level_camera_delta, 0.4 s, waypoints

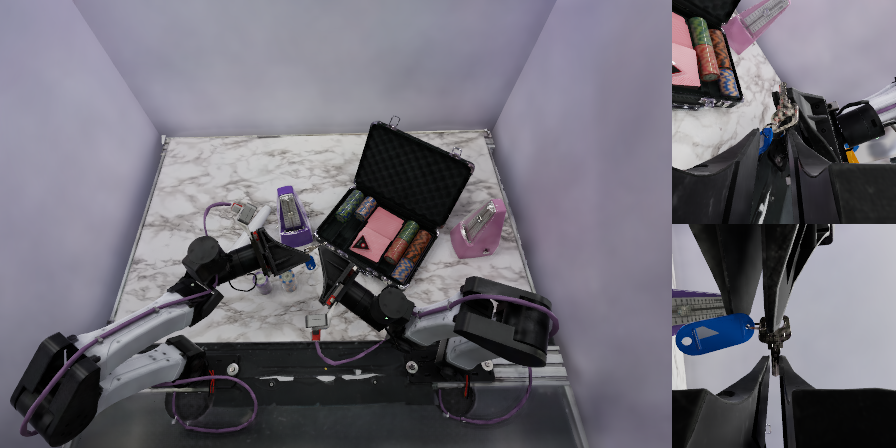R -42 680 327, -80 -22 55, 13 -97 -20, 7. L -84 685 324, 91 0 41, 23 -82 -52, 22. Camera 905, -1 86 50, 100 2 0

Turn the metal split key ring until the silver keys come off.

R498502500500500499493 L498503501551500524524
